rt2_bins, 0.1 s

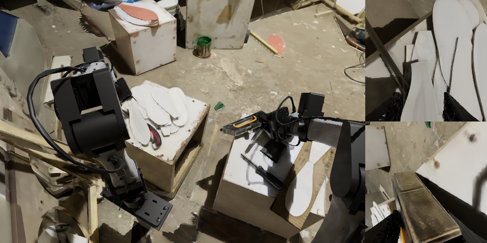R 444 -16 27, 37 62 -69, -40 -56 -73, 40. L 252 446 77, 45 8 -89, 75 -58 33, 39. Camera -124 4 704, 51 28 -81, 48 -87 0

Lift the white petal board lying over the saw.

0 124 125 130 128 129 129 146 131 129 121 128 128 128 151
